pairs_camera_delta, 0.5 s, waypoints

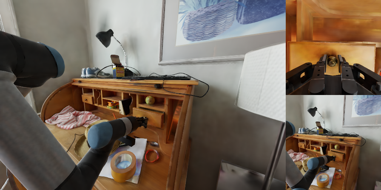R 3 146 539, 52 5 85, -85 -11 52, 21. Camera 436, 1 -98 -19

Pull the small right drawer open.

position x=-22 y=+6 z=-33 rotation rx=+0.0 ry=-0.1 rz=+0.2 grip=-21
